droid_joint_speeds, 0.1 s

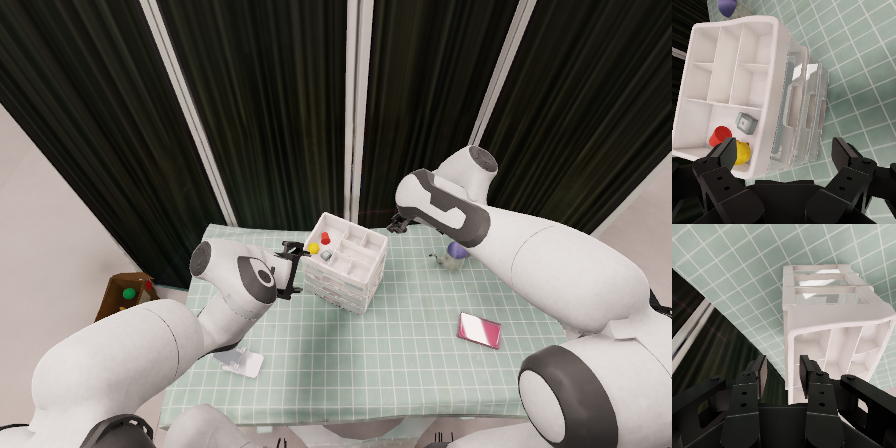R joints 7 -7 2 -130 30 137 64, 549 -107 315, 23 38 -90, -86 51 -1, 30. L joints -40 -27 34 -160 -42 158 102, 440 144 251, 35 -53 -77, -80 26 -54, 85. Camera -45 71 1073, 62 -2 -79, -3 -100 0

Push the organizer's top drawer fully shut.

[0.00, 0.00, 0.01, 0.00, -0.01, 0.00, 0.02, 0.65, 0.06, 0.01, -0.07, 0.01, -0.04, -0.01, 0.03, 0.00]
